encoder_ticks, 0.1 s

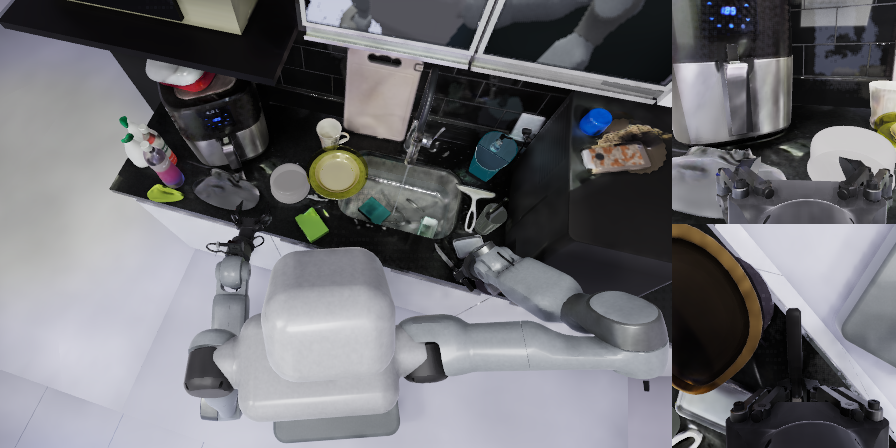R joints -51 -26 -28 122 -103 29 1, 263 -456 23, 21 -1 -98, -49 86 -11, 14. L joints 75 -77 -31 -116 -9 28 4, 532 216 105, 95 -13 -27, -13 -99 0, 89. Camera -40 -47 1248, 38 -1 -92, -6 -100 -2
1471,1753,1733,3437,880,2372,2063,14,2897,1172,1691,728,1948,2366,2094,89

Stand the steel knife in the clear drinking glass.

1497,1704,1764,3466,907,2401,2091,0,2897,1172,1691,728,1948,2366,2094,89
